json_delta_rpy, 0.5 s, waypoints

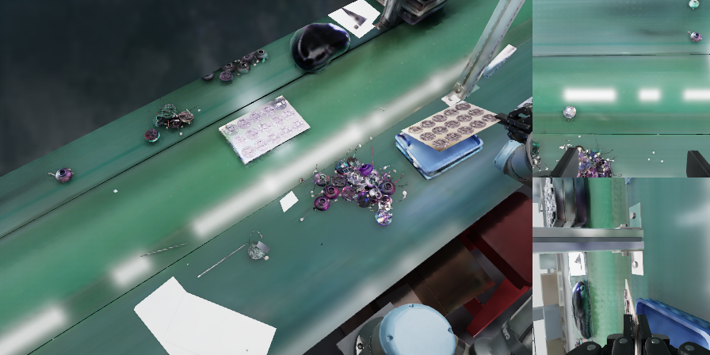R 263 -939 115, 87 -10 -48, -48 5 -88, 7. L 380 376 443, 50 0 -87, -2 -100 -1, 88. Camera 35 -21 1023, 41 -29 -86, -57 -82 0

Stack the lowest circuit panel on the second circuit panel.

{"right": {"position": {"x": 140.7, "y": 132.8, "z": 7.2}, "rotation": {"roll": 4.4, "pitch": 0.1, "yaw": 2.4}, "grip": 0.00}}
